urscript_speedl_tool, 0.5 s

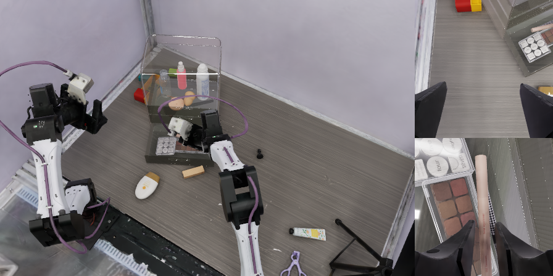R -58 1171 760, -61 61 51, 30 -41 86, 23. L -342 941 701, 44 50 74, 86 0 -51, 80. Camera 1215, 0 84 54, 100 0 0

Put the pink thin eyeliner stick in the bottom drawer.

speedl(in_tool([0.049, 0.017, -0.059, 0.02, -0.02, 0.10]), a=5) # right
rq_move(75) # right
speedl(in_tool([0.000, 0.000, 0.000, 0.00, 0.00, 0.00]), a=5) # left
rq_move(25) # left
